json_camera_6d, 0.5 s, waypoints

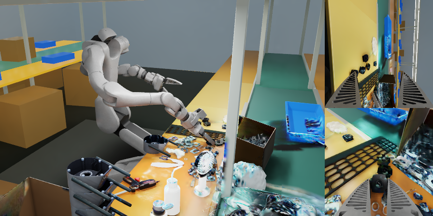R 272 191 1778, 62 60 50, 45 25 -86, 47. L 100 -110 2110, 87 46 -16, 35 -82 -45, 119. Camera 813, 0 -94 -34
{"right": {"position": [0.272, 0.191, 1.778], "rotation": [0.637, -0.762, 0.115, 0.453, 0.249, -0.856], "gripper": 0.047}, "left": {"position": [0.100, -0.110, 2.110], "rotation": [0.336, -0.335, 0.880, 0.352, -0.822, -0.447], "gripper": 0.119}}

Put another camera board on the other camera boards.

{"right": {"position": [0.271, 0.177, 1.774], "rotation": [0.632, -0.766, 0.116, 0.455, 0.246, -0.856], "gripper": 0.038}, "left": {"position": [0.100, -0.110, 2.110], "rotation": [0.336, -0.335, 0.880, 0.352, -0.822, -0.447], "gripper": 0.119}}
